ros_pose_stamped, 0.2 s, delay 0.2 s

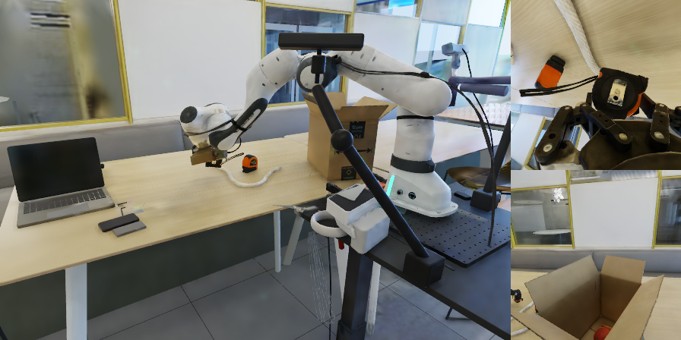R 678 396 84, 53 -49 -69, 49 84 -23, 72. Camera -585 926 496, 81 -48 -33, -51 -86 0
pose: {position: {x: 0.6784, y: 0.3960, z: 0.0844}, orientation: {x: 0.197, y: 0.897, z: -0.201, w: 0.340}}
gripper: {position: 0.0724}

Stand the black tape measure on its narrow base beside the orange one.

pose: {position: {x: 0.7034, y: 0.3938, z: 0.0561}, orientation: {x: 0.209, y: 0.858, z: -0.220, w: 0.413}}
gripper: {position: 0.0317}
